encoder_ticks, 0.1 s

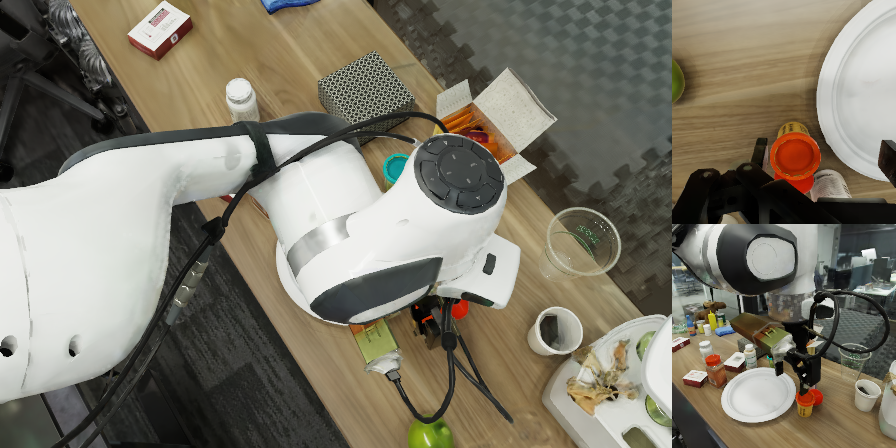R joints -5 28 -4 -102 1 128 -1, 646 -98 113, -2 -1 -100, 16 99 -1, 77. Camera 468 -210 833, 20 32 -93, 84 -54 0
1996,2365,2000,891,2055,3509,2039,77

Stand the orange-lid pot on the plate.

1985,2396,2003,936,2066,3501,2024,77
